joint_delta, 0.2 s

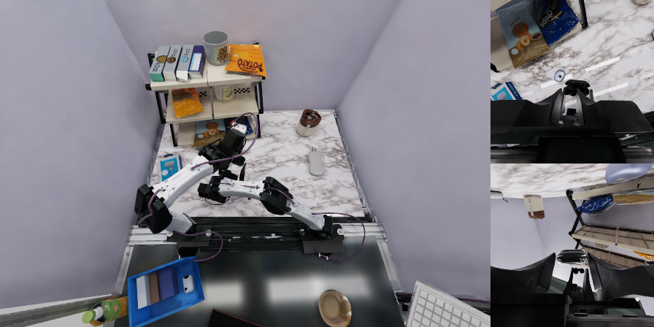R joints 73 146 124 -82 71 -75, 294 84 148, 88 -35 -33, 37 93 0, 69. L joints -43 82 73 -36 -20 -15, 314 91 218, 72 -18 -67, -30 -95 -7, 27. Camera -166 47 964, 49 0 -87, -1 -100 0

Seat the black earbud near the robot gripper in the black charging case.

R500500500500500500459 L507520468545513510496
